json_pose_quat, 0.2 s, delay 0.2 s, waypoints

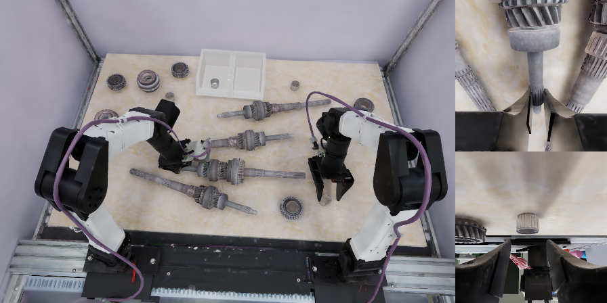R 202 -272 44, -39 -3 -92, 5 -100 1, 53. L 278 184 25, -10 -40 -91, -99 7 8, 17. Camera -81 16 840, 46 2 -89, 4 -100 0
{"right": {"position": [0.202, -0.272, 0.044], "rotation": [0.010, 0.980, 0.024, -0.199], "gripper": 0.053}, "left": {"position": [0.278, 0.184, 0.025], "rotation": [0.179, 0.670, -0.711, 0.115], "gripper": 0.017}}

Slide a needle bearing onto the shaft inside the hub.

{"right": {"position": [0.200, -0.271, 0.023], "rotation": [0.005, 0.981, 0.029, -0.190]}, "left": {"position": [0.278, 0.182, 0.027], "rotation": [0.170, 0.672, -0.713, 0.105], "gripper": 0.000}}
